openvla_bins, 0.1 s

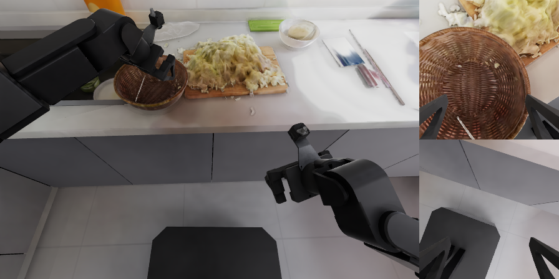R 184 80 440, -15 9 98, 94 -29 17, 99. L -149 -200 536, 22 12 97, 86 44 -25, 99. Base. Camera 483, 0 -50 -87

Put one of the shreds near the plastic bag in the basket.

128 128 128 128 128 128 253 128 128 128 128 128 128 252 132 129 128
